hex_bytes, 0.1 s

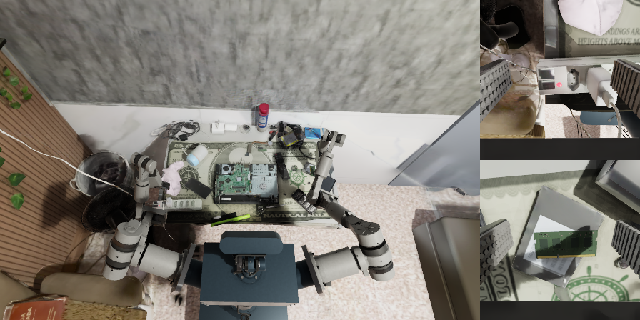R 436 1303 712, 13 99 0, -6 1 -100, 81. L -405 1230 537, 0 100 -1, 100 0 2, 81. Camera 1341, 0 86 51, 100 -1 0

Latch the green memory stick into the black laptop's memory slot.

7DE80C8028057FA7ED000800800800800800800000
